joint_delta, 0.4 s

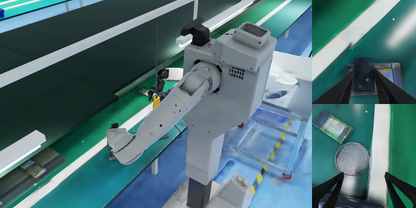R joints -17 -42 32 93 9 -15 76, 507 -184 87, -5 57 -82, 100 8 -1, 89. L joints 17 76 -56 -110 53 25 9, 447 307 75, 39 -42 -82, -72 -69 1, 44. Camera -552 1298 1316, 48 -67 -56, -82 -58 0

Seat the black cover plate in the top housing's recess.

R500500500500500500500501 L465519520500511473480495
